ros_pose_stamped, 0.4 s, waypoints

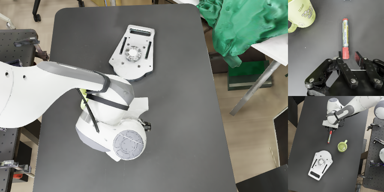R 555 -136 47, 0 47 -88, 100 0 -1, 38. Camera 577 -449 910, 3 44 -90, 100 -6 1
pose: {position: {x: 0.5546, y: -0.1361, z: 0.0467}, orientation: {x: -0.688, y: -0.684, z: -0.170, w: 0.174}}
gripper: {position: 0.0383}

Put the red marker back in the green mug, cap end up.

pose: {position: {x: 0.5564, y: -0.1284, z: 0.0233}, orientation: {x: -0.677, y: -0.696, z: -0.166, w: 0.175}}
gripper: {position: 0.0380}
